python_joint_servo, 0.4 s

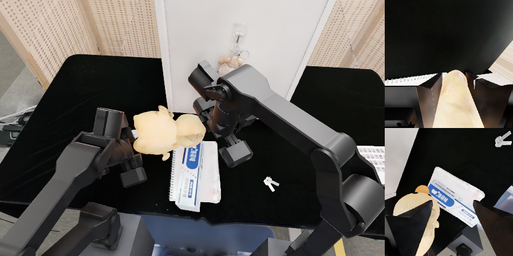R joints 46 97 93 -75 4 99, 246 -6 176, 18 8 -98, -78 -59 -19, 66. L joints -5 42 31 -41 3 -122, 225 221 112, 61 -10 -78, 72 46 51, 34. Camera -123 -3 719, 59 10 -80, 16 -99 0
right.servo_j([0.811, 1.700, 1.616, -1.308, 0.073, 1.734])
right.gripper.move(0.066)
left.servo_j([-0.091, 0.734, 0.543, -0.708, 0.044, -2.127])
left.gripper.move(0.034)

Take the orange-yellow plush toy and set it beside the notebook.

right.servo_j([0.580, 1.494, 1.172, -1.183, 0.035, 1.175])
right.gripper.move(0.054)
left.servo_j([0.555, 1.118, 0.788, -1.016, 0.378, -1.475])
left.gripper.move(0.028)
